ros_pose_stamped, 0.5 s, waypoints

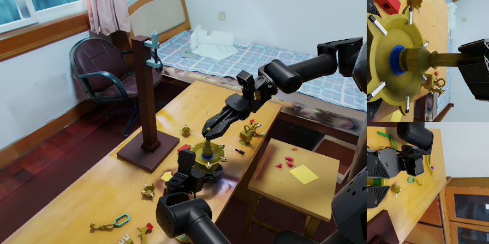R 457 -23 182, 34 85 -41, 93 -37 0, 12. L 454 -40 33, 8 -93 -35, -100 -9 2, 91. Camera 149 592 760, 43 -66 -61, -84 -55 0
right_pose: {position: {x: 0.4569, y: -0.0229, z: 0.1816}, orientation: {x: -0.695, y: -0.472, z: -0.449, w: 0.304}}
right_gripper: {position: 0.0124}
left_pose: {position: {x: 0.4540, y: -0.0404, z: 0.0328}, orientation: {x: 0.610, y: -0.549, z: 0.416, w: 0.392}}
left_gripper: {position: 0.0912}

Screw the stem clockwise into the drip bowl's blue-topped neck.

right_pose: {position: {x: 0.4559, y: -0.0245, z: 0.1803}, orientation: {x: -0.774, y: -0.333, z: -0.495, w: 0.214}}
right_gripper: {position: 0.0070}
left_pose: {position: {x: 0.4536, y: -0.0407, z: 0.0328}, orientation: {x: 0.609, y: -0.550, z: 0.416, w: 0.392}}
left_gripper: {position: 0.0502}
